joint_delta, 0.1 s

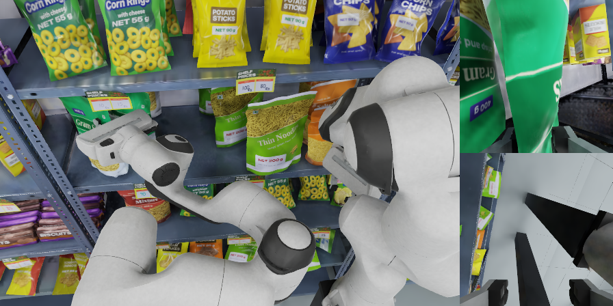R joints 135 23 -140 -166 33 119 85, 251 -283 66, -33 31 -89, -92 -31 23, 51. L joints 77 -100 -99 -149 -160 172 -71, 444 375 238, 76 65 0, -64 76 11, 19. Camera -290 96 865, 67 -7 -74, -10 -99 0

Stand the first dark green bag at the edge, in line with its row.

R500500500500500500500503 L492501504493519503486494
